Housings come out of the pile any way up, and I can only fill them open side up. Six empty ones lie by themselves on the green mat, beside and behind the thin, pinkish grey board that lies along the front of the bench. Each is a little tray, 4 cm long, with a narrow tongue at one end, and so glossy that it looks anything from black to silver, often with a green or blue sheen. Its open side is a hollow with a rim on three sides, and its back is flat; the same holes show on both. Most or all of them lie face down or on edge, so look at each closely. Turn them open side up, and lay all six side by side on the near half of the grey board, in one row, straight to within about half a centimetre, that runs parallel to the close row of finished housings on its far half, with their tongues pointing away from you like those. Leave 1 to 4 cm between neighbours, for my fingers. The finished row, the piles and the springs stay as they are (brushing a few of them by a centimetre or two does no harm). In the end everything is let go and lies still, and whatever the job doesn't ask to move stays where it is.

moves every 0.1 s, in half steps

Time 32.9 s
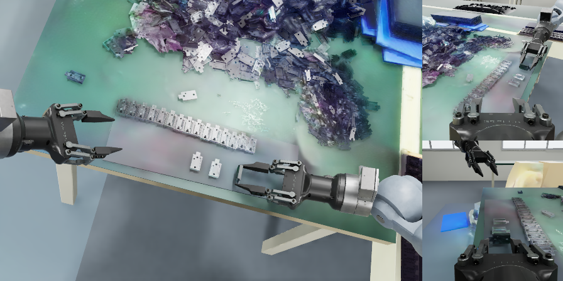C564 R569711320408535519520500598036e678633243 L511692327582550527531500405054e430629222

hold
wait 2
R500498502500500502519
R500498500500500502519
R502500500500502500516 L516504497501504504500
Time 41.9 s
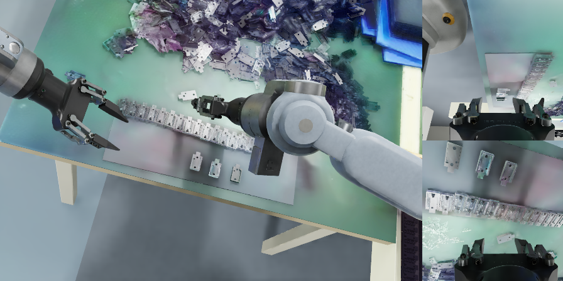C564 R550706355476586546403482484053e650636280 L513693328580557483520501598054e437605264

R459512534512468455500 L483488509
R474506525507480472500 L495492507
R497506515503492485500 L501496504
R499502506e494486513 L500496502
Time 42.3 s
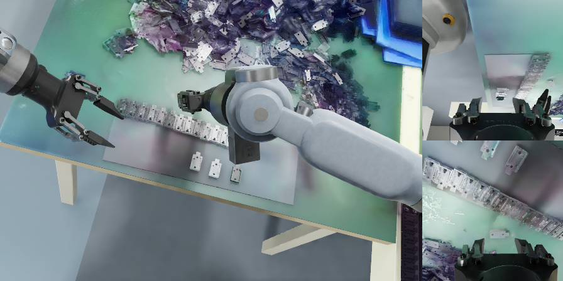C564 R545707358485587547404500471053e639634289 L512693328580557483520500598054e436605263

Re501488508 L502496502
hold
hold
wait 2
R497512507
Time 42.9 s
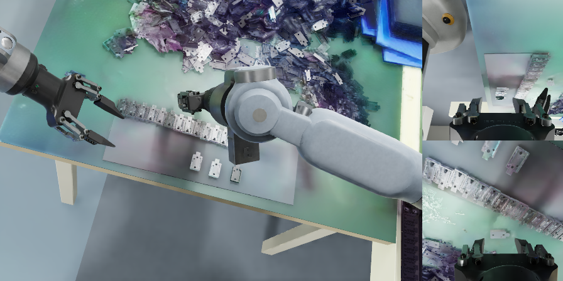C564 R545708359486587548404500471053e639633290 L512692328580557483520500598054e436604263

R494524513
R494530513
R496532511
R499524504e494488511
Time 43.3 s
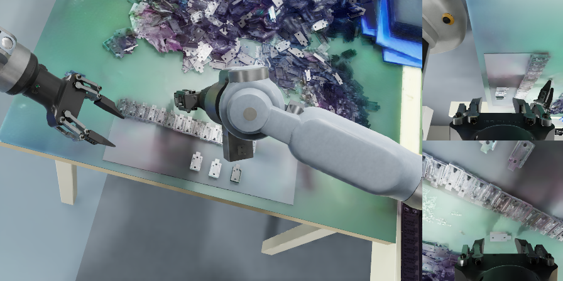C564 R544713361486587548404500471053e637634290 L512692328580557483520500598054e436604263

R500516502e498484513
R501502504
hold
hold
